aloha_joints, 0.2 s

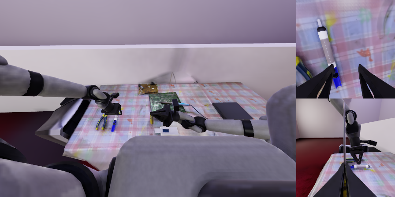R joints -31 62 -80 -117 36 -42 -30, 298 41 188, 0 99 17, 100 0 0, 3. L joints -89 60 -115 -96 110 28 1, 376 269 73, 19 -21 -96, -16 -97 18, 46. Torso joints 260. Base. Camera 60 60 547, 69 1 -72, 1 -100 0
[-1.560, 1.053, -2.010, -1.674, 1.921, 0.484, 0.023, 0.51, -0.548, 1.076, -1.395, -2.041, 0.631, -0.737, -0.531, 0.03, 0.260, 0.000, 0.000, 0.000]

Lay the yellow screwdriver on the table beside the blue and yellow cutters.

[-1.575, 1.163, -2.069, -1.766, 1.735, 0.307, -0.160, 0.53, -0.548, 1.076, -1.395, -2.041, 0.631, -0.737, -0.532, 0.00, 0.260, 0.000, 0.000, 0.000]
